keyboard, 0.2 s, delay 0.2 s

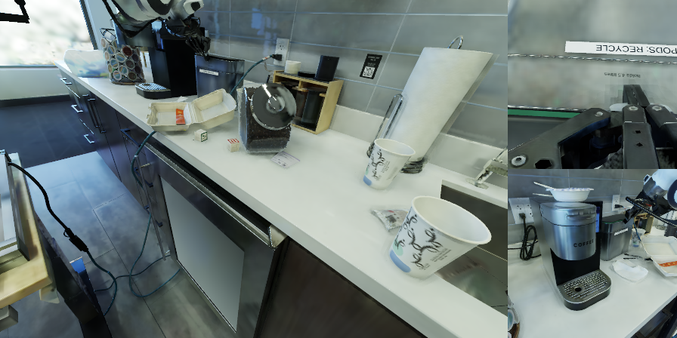R -200 81 989, 39 78 48, -82 6 56, 0. Camera 298, 5 55 84, 100 -9 0

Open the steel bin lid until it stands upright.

> d4 r14 w4 i2 l1
